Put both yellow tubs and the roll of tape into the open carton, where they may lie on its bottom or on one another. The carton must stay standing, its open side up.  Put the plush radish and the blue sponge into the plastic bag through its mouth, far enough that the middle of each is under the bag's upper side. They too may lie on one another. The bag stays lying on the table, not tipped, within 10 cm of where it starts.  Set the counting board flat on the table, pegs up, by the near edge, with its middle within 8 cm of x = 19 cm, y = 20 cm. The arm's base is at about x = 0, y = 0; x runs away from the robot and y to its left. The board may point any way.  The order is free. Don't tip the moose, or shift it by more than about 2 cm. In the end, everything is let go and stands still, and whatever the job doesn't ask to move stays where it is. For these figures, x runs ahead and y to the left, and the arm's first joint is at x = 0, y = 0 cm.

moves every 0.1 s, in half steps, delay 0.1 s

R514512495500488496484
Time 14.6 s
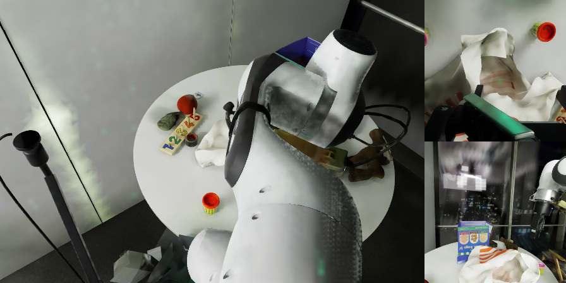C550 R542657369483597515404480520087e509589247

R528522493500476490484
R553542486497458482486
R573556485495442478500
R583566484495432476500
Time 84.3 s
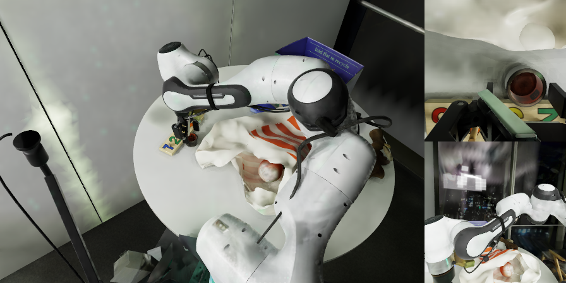C550 R487720440514599492451500413066e561618365

R496512498
R496508496
R498506498
R498504498
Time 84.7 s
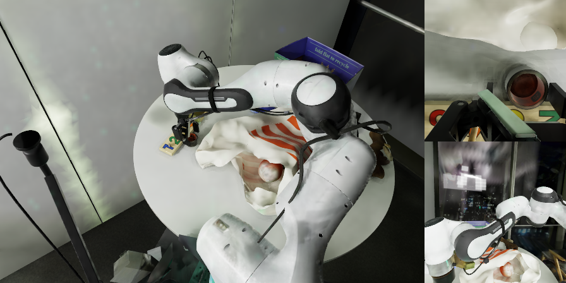C550 R487721440513599492451500413066e562621366

hold
hold
hold
hold
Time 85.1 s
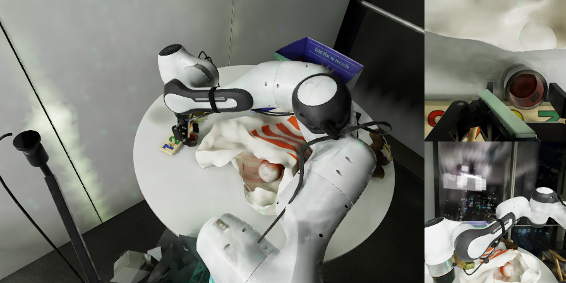C550 R487721439513599492451500413066e563622366

hold
hold
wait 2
R500498502500500498460
R500498502500500498460
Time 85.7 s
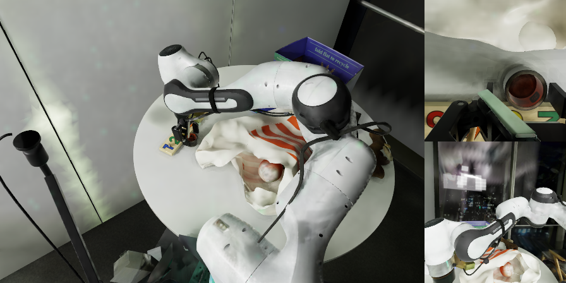C550 R487722439513599492451499413065e563622366

R500500502500500498460
R500500502500500500460
R498500502500498500460
R498500502500500500460
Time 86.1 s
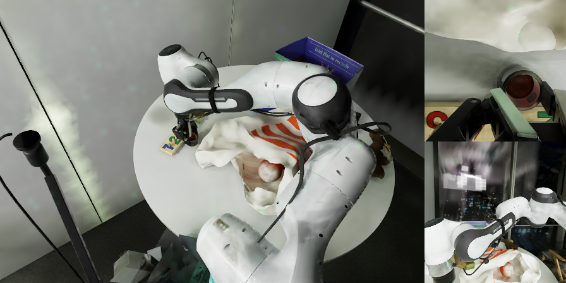C550 R487721439513599492451499413045e563622366

R498500502500500500460
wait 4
R504476502500496500490
R506450502502492500490
R518406507502484500490
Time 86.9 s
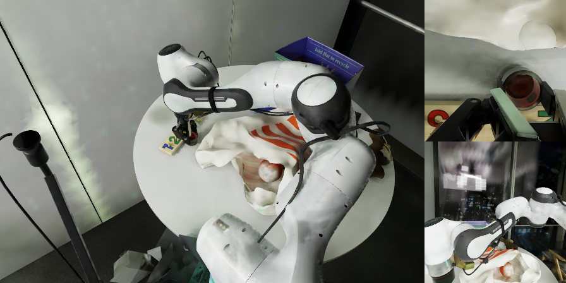C550 R486720440513599492451500413045e563622366

R535372510502476502490e528458463
R563358517502468502490e540450450
R583358520502464502490
R601376524502460502490
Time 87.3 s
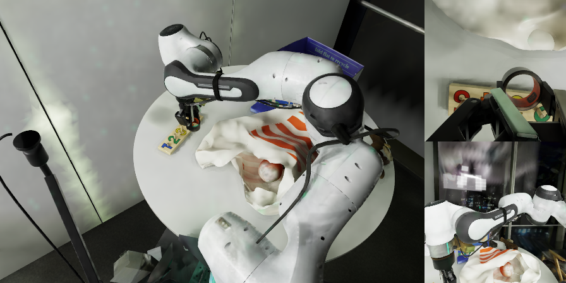C550 R490704444513599496460502408045e566619362

R611392527502456502490
R617410531502454500490
R622420533502454500490
R624430537502452498490
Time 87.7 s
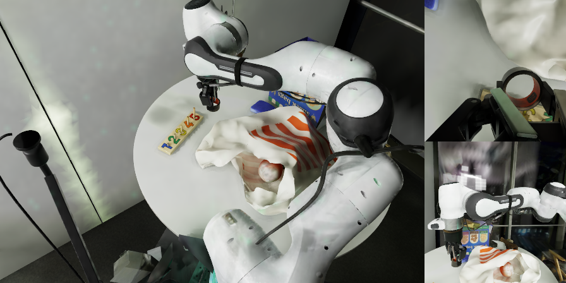C550 R507687450512599502478505403045e574614354

R626434540504452498490
R628438546504450496490
R628438548506450496490
R626438550506450496490
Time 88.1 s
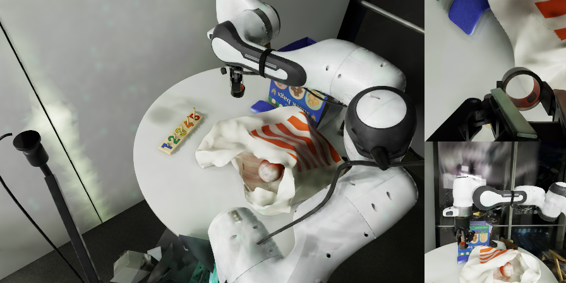C550 R531677459511599507501507400045e580613348

R622440553506450496490
R620440553508450496490
R619442555508450498490
R619442557508450498490
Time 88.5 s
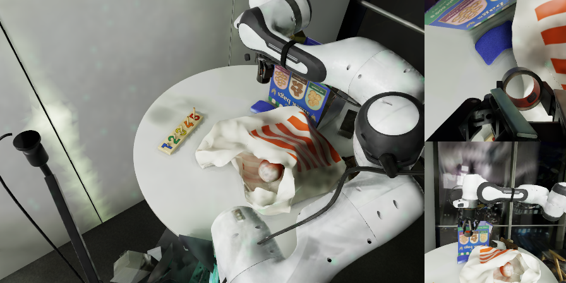C550 R549669465513598512520509403045e583613344

R619440559508450498490
R617440561508450498490
R617438563508450496490
R615436565508450496490
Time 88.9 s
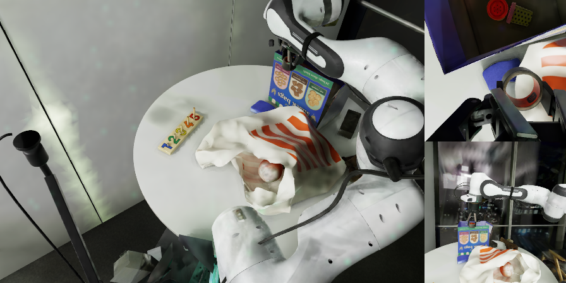C550 R570661473512598518541511409045e584615344

R613434569510450494490
R591442564508456496490
R573450557508462496490
R538464542506474496490
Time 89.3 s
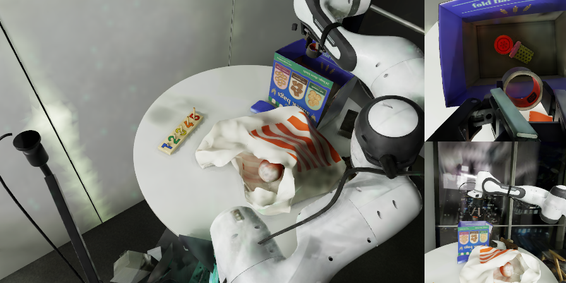C550 R588654480510597523559513420045e583617347

R513474529504482496490
R499478520502488496490
R495478514502490496490
R497476512504492496490
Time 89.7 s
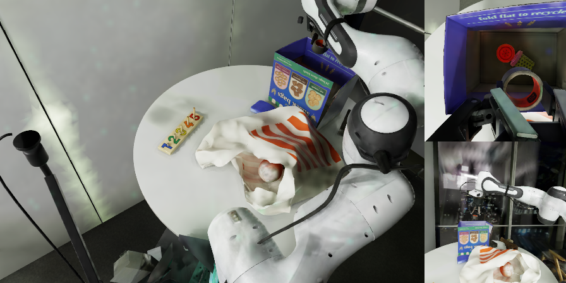C550 R592653483508597524563513424045e581619350

R498476510504492496490
R500478508504494496490
R500480506504496496490
R500484504
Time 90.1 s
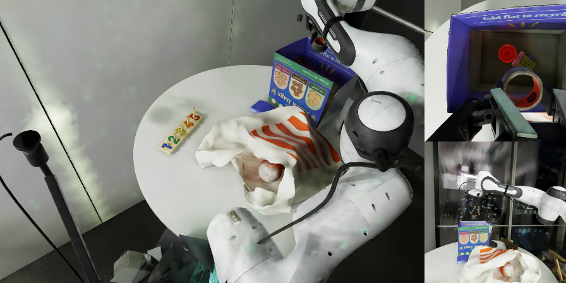C550 R592652484508597525565513426045e580619351

R500488504
R500494504
hold
R502504502
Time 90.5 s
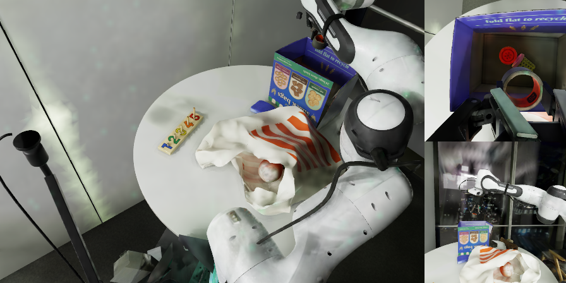C550 R591650485509596526566513426045e579618351

R502506500
R502506500
R500504500
hold
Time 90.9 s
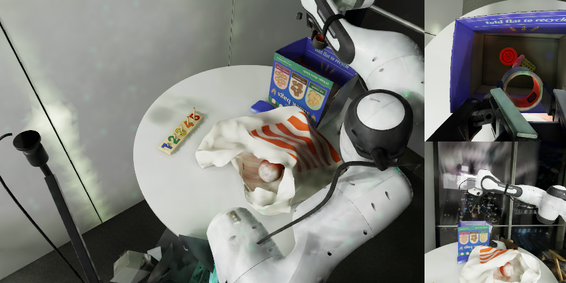C550 R592650485510596526566513426045e579618351

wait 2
R498520504496500502490
R500540510494500504490
R501572522490500506490
R499596532486498509490
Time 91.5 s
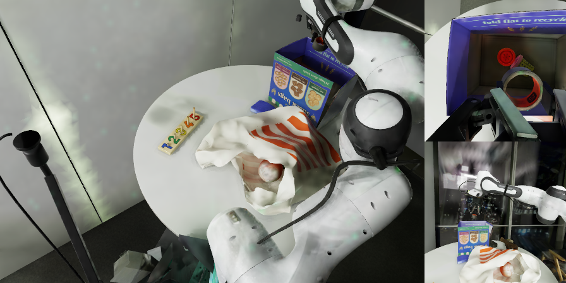C550 R593653485511596524566512426045e579619352

R498612538488498511490
R498622540490498510490
R502624536494500508490
R506622534496500506490
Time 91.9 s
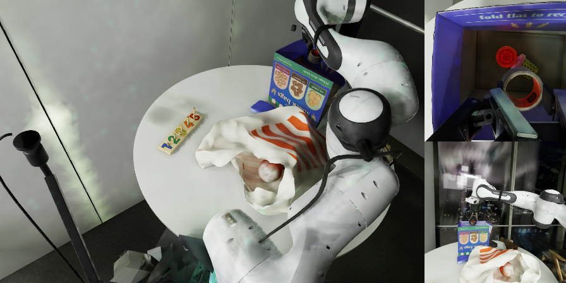C550 R593668489508598519566508426045e576625358

R507622530
R507622530
R505622530
R505622530
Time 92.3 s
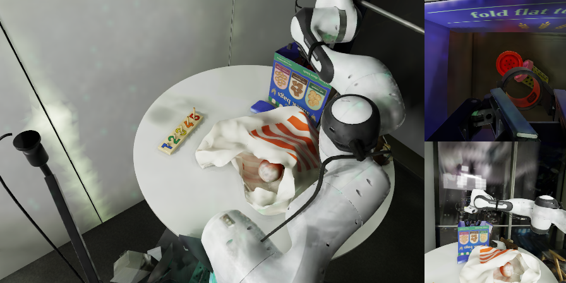C550 R594686492507598517566508425045e575633362

R503606528
R501590524
R501566520
R501546516
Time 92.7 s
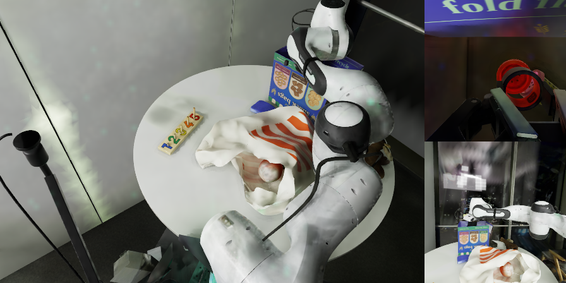C550 R595702495507598517566508426045e574640364

R501528512
R498518510
R498512508
R498512508
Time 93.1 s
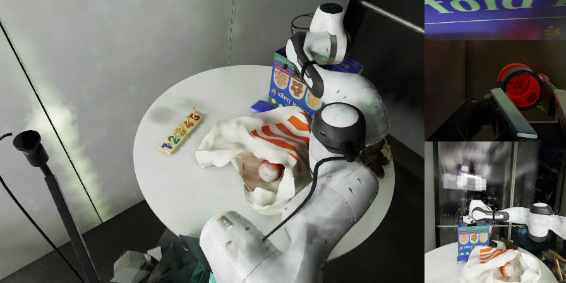C550 R595705496507598517566509425045e573642365

R498512506
R498512506
R496512506
R496508504
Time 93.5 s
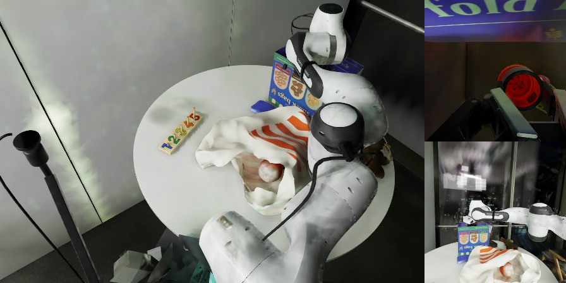C550 R595705496507598517566508425045e572642365

R496504504
hold
hold
hold
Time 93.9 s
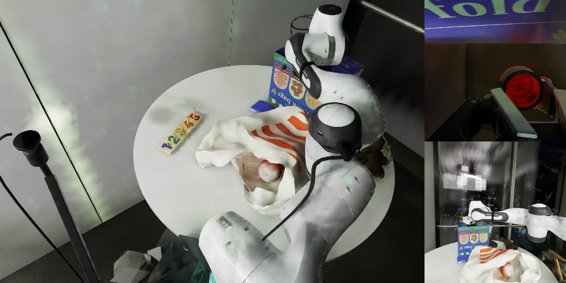C550 R595706497507598517566509425045e571643366

hold
hold
hold
hold
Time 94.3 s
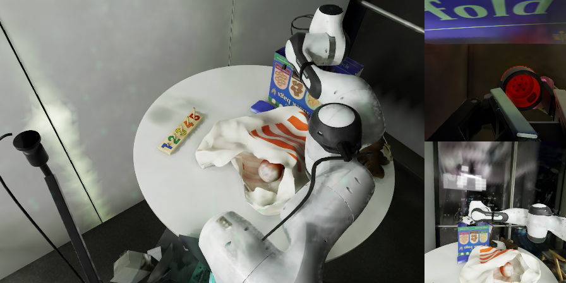C550 R595706497506598518566509425045e571643366

R500500498500500500514
R500500498500500500512
R500500498500500500512
R500500498500500500508
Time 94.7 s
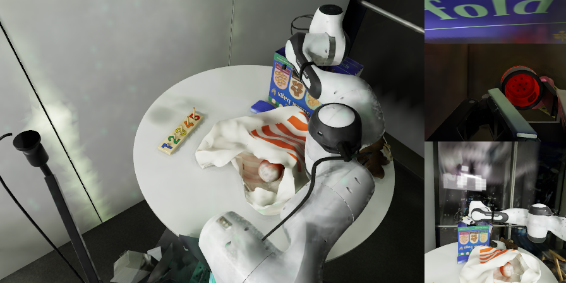C550 R595706497506598518566509425053e571643366

hold
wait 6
R498472492
R495446488
R495402480
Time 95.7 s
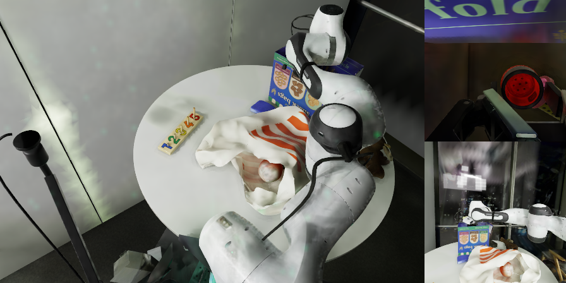C550 R595705497505598518566510426057e572643366

R495366468
R490344458
R486336453494504498500
R482338451494504500500
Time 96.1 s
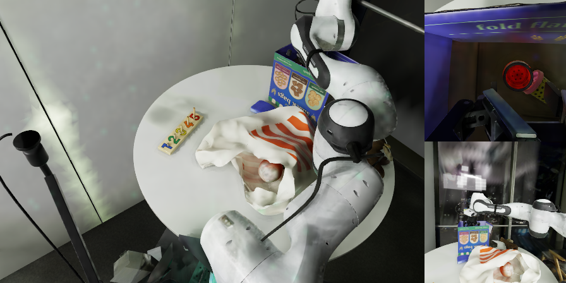C550 R595687496506598521567512427057e574635363

R482344453494504500500
R478348459498504500476
R476352465502504498476
R436406457498502500478
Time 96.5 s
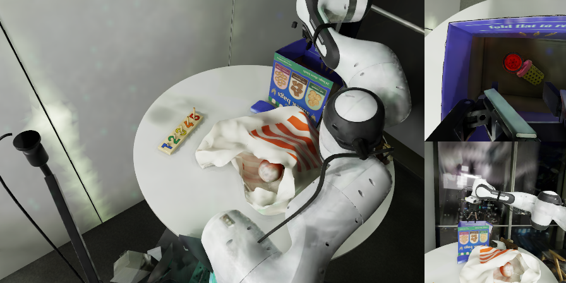C550 R593662492507597523568512428051e574625360

R397462445492498500488
R367518434486496501500
R357552428484494501500
R354564422484494501500
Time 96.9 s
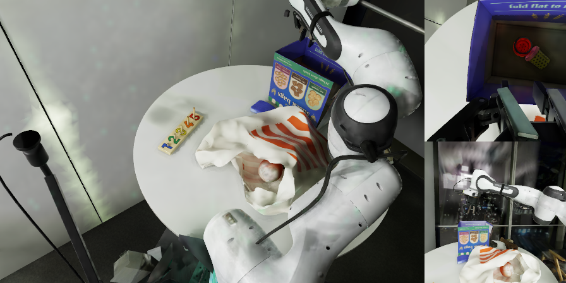C550 R579653488506597523570512430033e575619355

R356566420484494501500
R356564422486494503500
R358562424486494503500
R359562428488494503500
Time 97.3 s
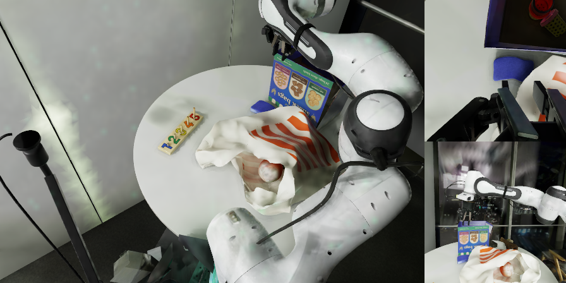C550 R557662479506598518575507434033e579618352

R359562430488496505500
R357562432488496505500
R359562434488496507500
R357562438488494507500
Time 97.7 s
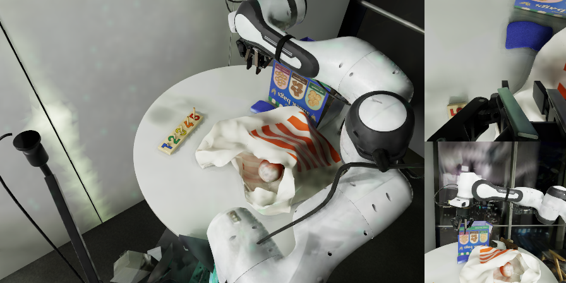C550 R536670470506599513579504438033e579618351

R355564440488494507500
R353568443486496509500
R353570443486496509500
R355574444486496509500e465506534
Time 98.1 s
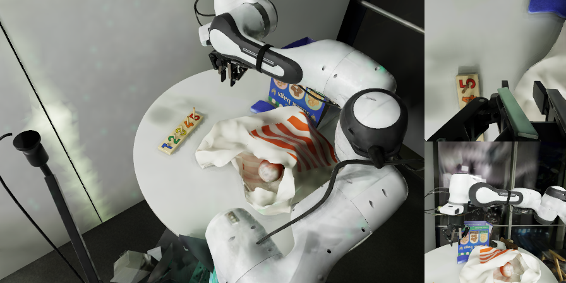C550 R515676462504599510582502443033e577619354

R355574444486496507500e460506538
R359574444484496507500
R361570444484496505500
R382562451486498505500
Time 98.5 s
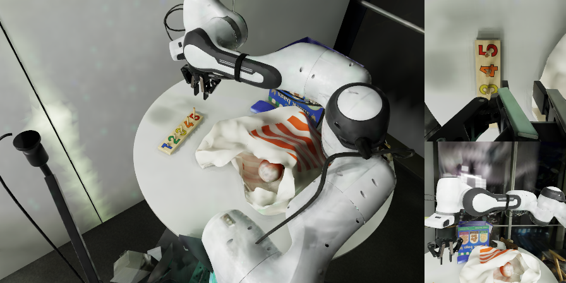C550 R493685454502600506586501449033e572620359

R402554460488500505500
R441540475490504504500
R471530485490506504500
R492522492492508504500
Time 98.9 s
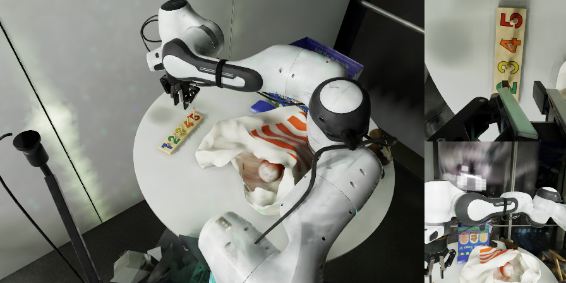C550 R478690449502600503588500452033e566621364

R498520496492508504500
R498518496492508504500
R498518496492508504500
R498516496494506504500
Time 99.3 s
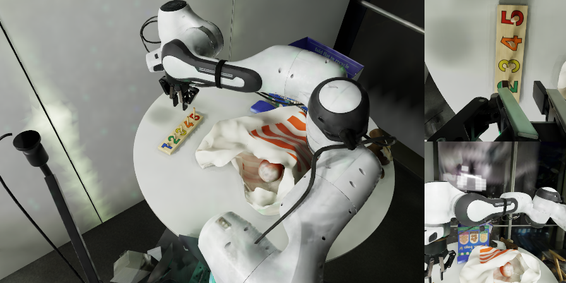C550 R478691448501600502587500451033e566622364

R498510500496504502500
R498504500
hold
R498498502
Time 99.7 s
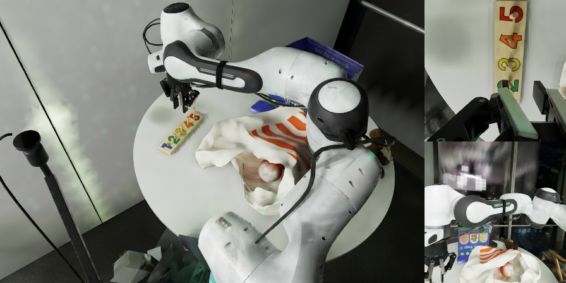C550 R478693448500600500586500449033e566622364

hold
hold
hold
hold
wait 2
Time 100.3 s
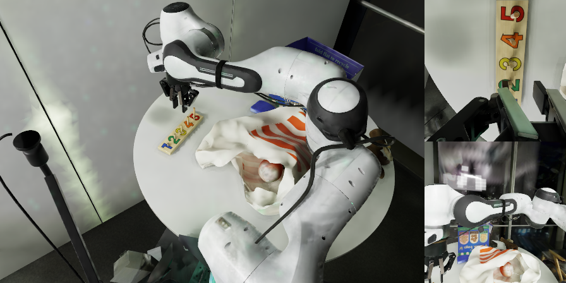C550 R478693448499600500586501449033e566622364

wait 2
R500530500
R496560502
R492586504
R492572504
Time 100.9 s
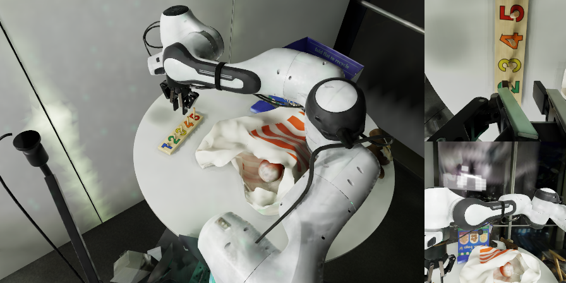C550 R478697448500600499586499449033e565623365

R490570504
R492562504
R494558504
R494550502
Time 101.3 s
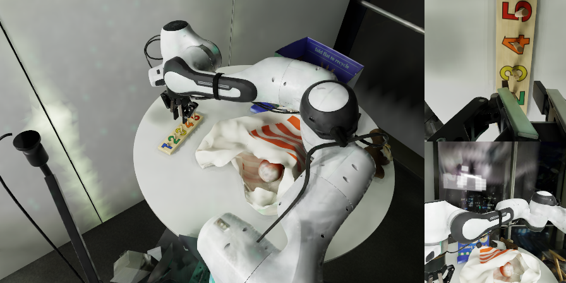C550 R477707448500600498586498449033e565627367

R494542502
R494536500
R494530500e510534504
R496526500e512536503
